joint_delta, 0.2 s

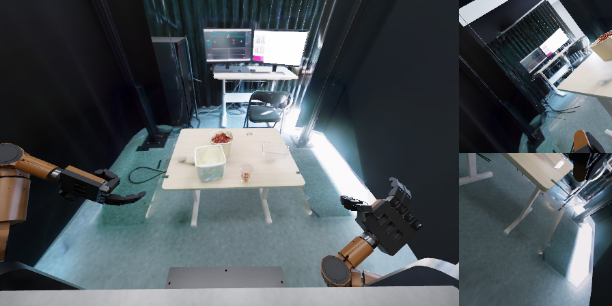R joints 85 -99 55 70 -106 -126 -44, 444 -546 142, 79 0 -62, 0 100 0, 150, tips -94 -46 167, -184 -207 116, -160 -231 112, -37 -90 43, -19 -109 35. L joints -73 -54 -152 95 -108 -125 -12, 558 490 151, 96 -6 -28, -6 -100 1, 151, tips -94 46 167, -183 208 115, -160 232 110, -37 91 42, -18 109 36. Torso joints 333. Base. Camera 92 -1 697, 76 -2 -66, -1 -100 2

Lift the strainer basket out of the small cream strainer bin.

Ri500500500m500500500r500500499l500500499 L456507547505533509558500i500500501r500500500 B500500501
